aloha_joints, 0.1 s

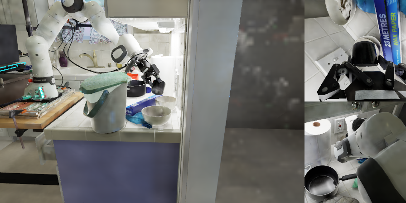R joints 23 37 -32 -114 16 182 -52, 738 -139 143, 57 -30 -77, -47 65 -60, 74. Camera 754 -1189 396, -4 95 -32, 100 4 0
[0.401, 0.650, -0.557, -1.983, 0.276, 3.185, -0.901, 0.87]

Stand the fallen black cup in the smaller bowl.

[0.199, 0.670, -0.311, -2.008, 0.395, 3.494, -0.645, 0.40]
